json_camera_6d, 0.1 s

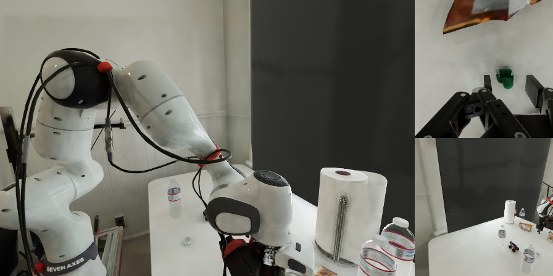R 148 416 413, 5 98 19, -24 -17 96, 46. Camera 533, -5 -98 -19
{"arm": {"position": [0.148, 0.416, 0.413], "rotation": [-0.971, 0.091, -0.223, -0.236, -0.174, 0.956], "gripper": 0.046}}

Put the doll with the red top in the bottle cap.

{"arm": {"position": [0.149, 0.419, 0.414], "rotation": [-0.970, 0.091, -0.223, -0.236, -0.177, 0.955], "gripper": 0.046}}
